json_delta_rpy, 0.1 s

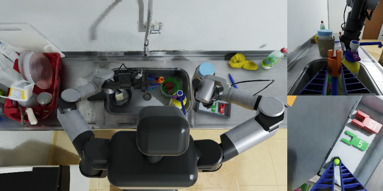R 317 -336 147, 10 -32 -94, -95 -30 0, 13. L 404 -58 254, 2 -100 -2, -100 -2 2, 28. Camera -18 29 1218, 33 0 -94, -1 -100 0

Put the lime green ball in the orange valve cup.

{"right": {"grip": 0.06}, "left": {"position": {"x": -17.5, "y": 4.5, "z": -5.3}, "rotation": {"roll": 0.0, "pitch": -2.4, "yaw": -3.2}, "grip": 0.00}}
